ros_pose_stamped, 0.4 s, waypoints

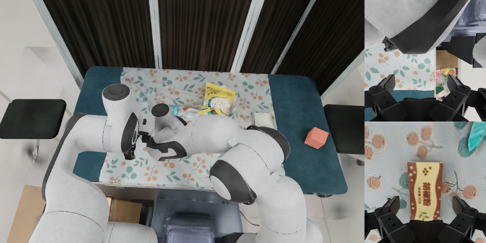R 443 148 38, -1 -1 -100, 29 -96 1, 85. L 325 241 295, -4 1 -100, -100 4 4, 85. Camera -20 57 1113, 49 1 -87, 4 -100 1
right_pose: {position: {x: 0.4434, y: 0.1479, z: 0.0379}, orientation: {x: 0.989, y: 0.148, z: -0.007, w: 0.004}}
right_gripper: {position: 0.0849}
left_pose: {position: {x: 0.3255, y: 0.2413, z: 0.2947}, orientation: {x: 0.692, y: -0.721, z: -0.018, w: 0.008}}
left_gripper: {position: 0.0849}

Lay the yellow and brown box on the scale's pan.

right_pose: {position: {x: 0.4456, y: 0.1517, z: 0.0145}, orientation: {x: 0.990, y: 0.143, z: -0.002, w: -0.001}}
right_gripper: {position: 0.0847}
